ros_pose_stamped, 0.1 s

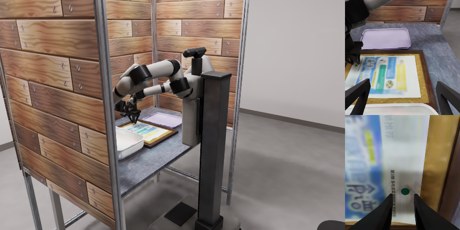R 565 3 41, -1 -1 -100, 100 5 -1, 26. L 353 225 262, 0 -95 -33, -100 0 0, 80. Base. Camera -770 1193 739, 59 -73 -34, -78 -63 0
right_pose: {position: {x: 0.5646, y: 0.0026, z: 0.0413}, orientation: {x: 0.690, y: 0.724, z: -0.006, w: 0.002}}
right_gripper: {position: 0.0256}
left_pose: {position: {x: 0.3534, y: 0.2253, z: 0.2622}, orientation: {x: 0.575, y: -0.577, z: 0.411, w: 0.411}}
left_gripper: {position: 0.0800}
base: {forward: 0.0000, left: 0.0000, turn_left: 0.000}

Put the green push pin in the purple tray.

right_pose: {position: {x: 0.5641, y: 0.0027, z: 0.0364}, orientation: {x: 0.690, y: 0.724, z: -0.006, w: 0.002}}
right_gripper: {position: 0.0253}
left_pose: {position: {x: 0.3534, y: 0.2253, z: 0.2622}, orientation: {x: 0.575, y: -0.576, z: 0.410, w: 0.411}}
left_gripper: {position: 0.0791}
